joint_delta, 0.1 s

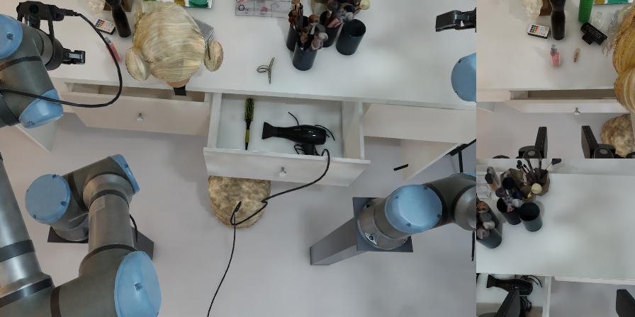R joints -73 -54 -111 -77 83 15, 376 -509 431, 49 1 -87, 1 -100 0, 87. L joints -64 -41 -128 -75 81 25, 322 408 342, 49 3 -87, -2 -100 -4, 35. Camera -224 -8 1129, 35 -1 -94, 2 -100 2

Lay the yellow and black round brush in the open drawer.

L296499429594607330500
